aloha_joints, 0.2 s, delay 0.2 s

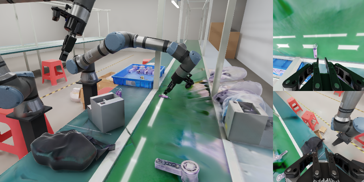R joints -60 -75 -100 -120 74 167, 330 -350 349, -21 -44 -87, -74 65 -15, 31. L joints -94 -152 -35 -115 99 -4, 702 158 56, -50 19 -84, -10 -98 -17, 26. Camera 835 -917 477, -29 89 -36, 95 31 1
[-1.644, -2.652, -0.610, -2.003, 1.726, -0.070, 0.29, -1.050, -1.312, -1.745, -2.093, 1.290, 2.909, 0.36]

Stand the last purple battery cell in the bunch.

[-1.630, -2.639, -0.663, -1.985, 1.799, 0.025, 0.30, -1.050, -1.312, -1.745, -2.093, 1.290, 2.909, 0.36]
